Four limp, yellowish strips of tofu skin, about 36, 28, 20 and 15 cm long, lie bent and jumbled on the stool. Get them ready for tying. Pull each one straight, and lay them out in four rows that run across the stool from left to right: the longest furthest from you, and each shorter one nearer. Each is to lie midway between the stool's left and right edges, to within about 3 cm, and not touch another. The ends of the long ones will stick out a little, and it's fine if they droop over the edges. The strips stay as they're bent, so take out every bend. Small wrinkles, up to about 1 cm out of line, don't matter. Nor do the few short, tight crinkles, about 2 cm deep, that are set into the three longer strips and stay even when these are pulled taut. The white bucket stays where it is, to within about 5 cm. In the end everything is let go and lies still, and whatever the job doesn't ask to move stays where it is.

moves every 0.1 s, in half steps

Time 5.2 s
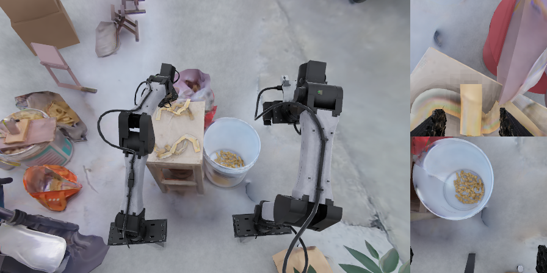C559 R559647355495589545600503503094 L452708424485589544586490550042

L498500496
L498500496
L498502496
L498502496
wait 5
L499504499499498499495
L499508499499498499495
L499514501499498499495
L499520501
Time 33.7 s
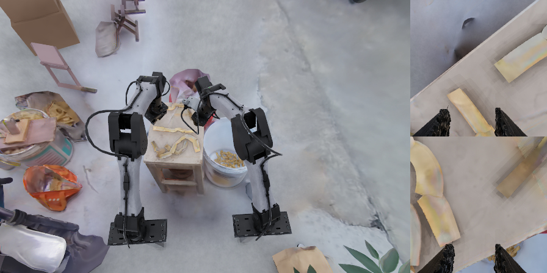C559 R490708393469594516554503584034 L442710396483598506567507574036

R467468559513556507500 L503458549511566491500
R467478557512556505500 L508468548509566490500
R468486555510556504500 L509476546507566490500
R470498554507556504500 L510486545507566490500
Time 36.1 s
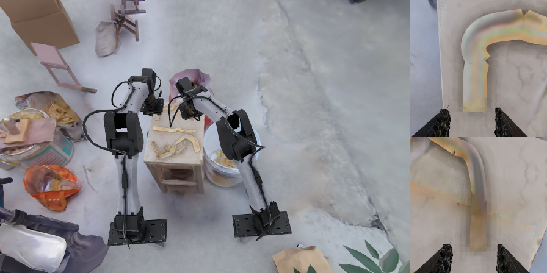C559 R483712405489592537596500529036 L441713406501599517600499498036

R500496503 L502492507
L500496503
hold
hold
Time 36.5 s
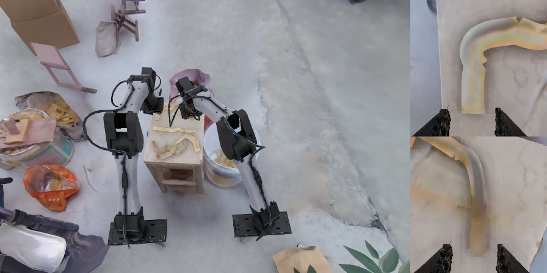C559 R482711406489592538596500528036 L442712407502598518600499498036

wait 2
R500506500 L500506500500500503506
R499510501 L499510501500500503506
R496522504499500499505 L499522501499500501505
R495532506499500499505 L497536500
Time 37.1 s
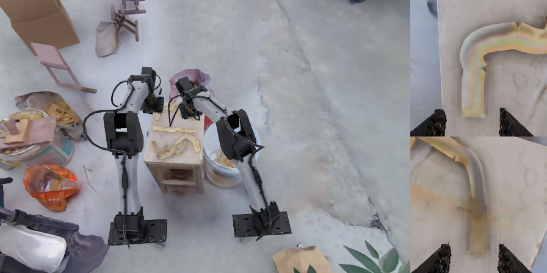C559 R482711406489592538596500528038 L442712408502598520600499498042

R496544504 L497550494
R496548502 L497560489
R498548496 L495564485
R502556489 L495558487
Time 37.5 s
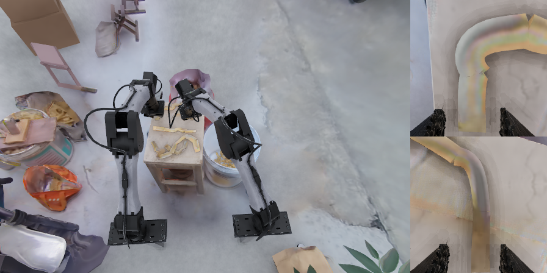C559 R481716408488591539596500528040 L442719407502598519600499498042

R505562483 L497552489
R504556484 L495546490
R501546487 L495546487
R506548481 L495548485
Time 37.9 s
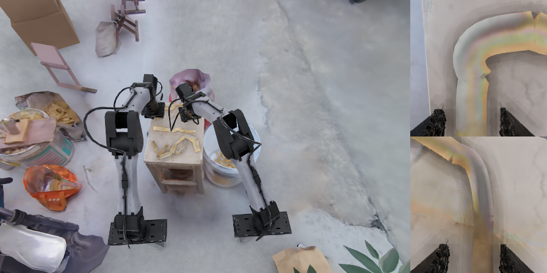C559 R481719409487590542596500528040 L442720408502598521600499498042

R509548476491500498495 L495548485494502503495
R513550471488500495495 L495548482493502502495
R514550467486500495488 L496548480492502500487
R516550465484500494491 L498548479492502500490
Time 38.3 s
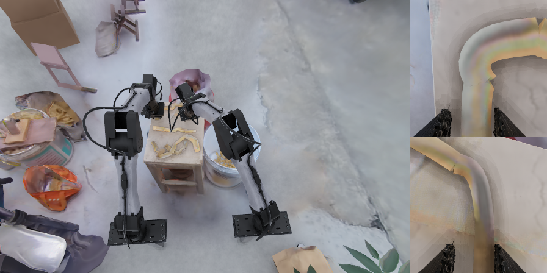C559 R480719410487589544596500528032 L441720408501597523600500498034

R515550463484498494485 L502548477490502499484
R515550463484498494489 L506550476489502500489
R518550462481498494486 L506550473487502499485
R517550461481498494492 L506550470484502499490
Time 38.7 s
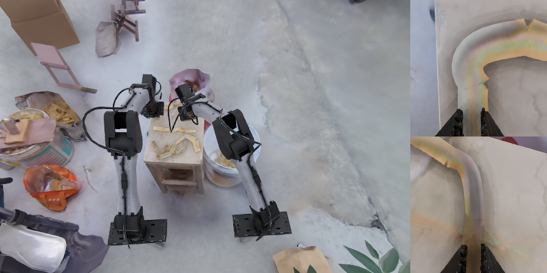C559 R479719410485588546596501528012 L440720410500597525600500498013

R521550462480500492494 L504550469484500499492
R521550462481500491495 L506550467484500499495
R523548461480498492490 L504548466484500499490
R523546461481498491490 L503546467484502499491
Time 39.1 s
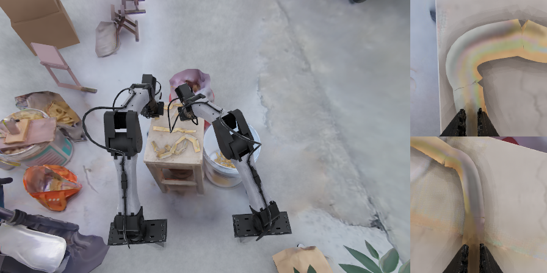C559 R479719410485588546596501528011 L440720410500597525600500498011

R525526458481494491491 L503526465484506499491
R529508456481490491491 L501508460483512501491
R533480452481482491491 L500480456485522502491
R538450448483474489491 L501450455486532503491
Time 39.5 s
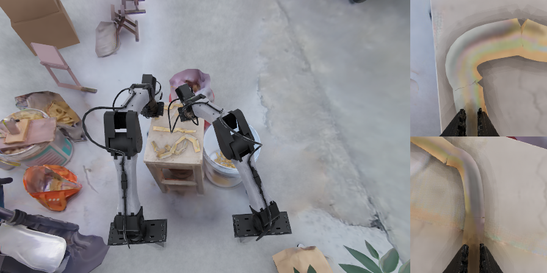C559 R480719409486589544595500531011 L440720409501597525600502492010

R539432446484464491491 L498432452486542503491
R538414456488460495491 L492412452487548505491
R534408469494456500491 L487406461495554506491
R529406480502454504491 L482402475503556506491
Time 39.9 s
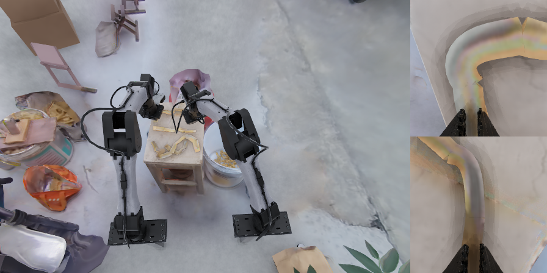C559 R485715402484593533589499546011 L440718404504599515595501469011

R524418486503452506491 L481410485509558505491
R522430488506452505491 L481414491513558504491
R518440489506450505491 L483420495514558505491
R518442489507450507491 L484424496514558505491
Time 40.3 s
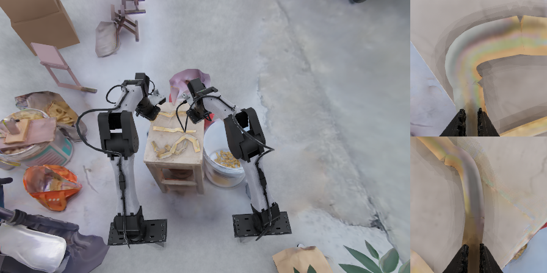C559 R489714401479594528580500560011 L438716402507599514585501448011

R515440492509450508491 L487430496514560505491
R515438492509450508491 L489432498516560504491
R511438494509450508491 L490432499516560504491
R510438495509450508491 L490434499514560502491
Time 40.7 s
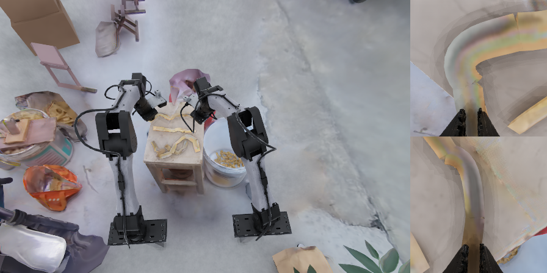C559 R492714399473594521563501577011 L437716401511598514564504424011

R508440497509450511491 L490436502514558502491
R509442502509450511491 L490440505516558501491
R509448505509452511491 L487452505514558502491
R510458507507452510491 L487464502511558502491
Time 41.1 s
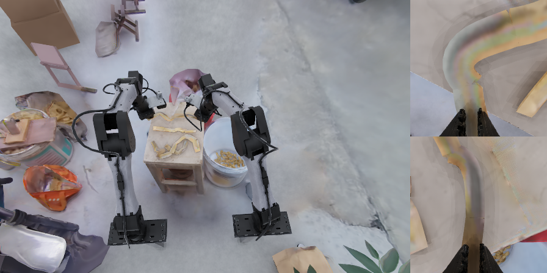C559 R493711399467593517546500589011 L436713403515598515541508409011

R511476502505452507491 L485472502511558502491
R516490501502452504491 L485484502509558502491
R518500498499452504491 L484496499506558503491
R520502496499452504491 L483504501503558503491
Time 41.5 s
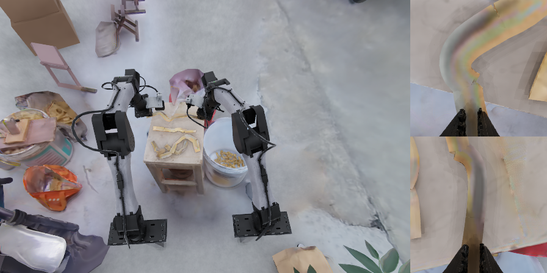C559 R493712401462592511526499597011 L436712405520597516513514402011

R520504496499456504491 L483508498503552503491
R520506496497462503491 L481510496503546503491
R520500494497474503491 L481502491500530503491
R520500494497482503491 L480502492500518503491
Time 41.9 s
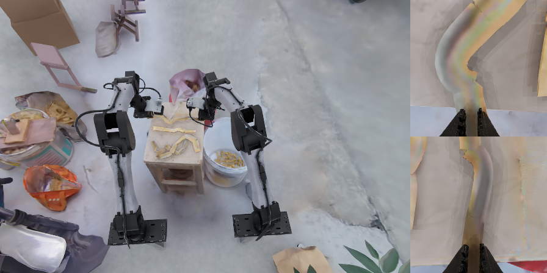C559 R494715401461592505510499600011 L436716405524596513492516402010

R520498494497488503491 L481500494500510503491
R518502495497492503491 L480502492
R518508495496494502491 L479508494
R518508495496496502491 L479510494
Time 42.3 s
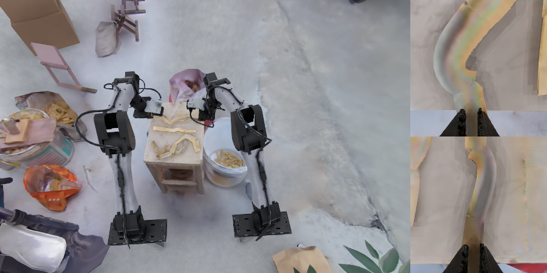C559 R494715401461592504506498600011 L436716405524596513488516402010

R517512497496496502491 L480514492
R517514497 L480516492
R518512498 L479514494
R517508499 L480508495
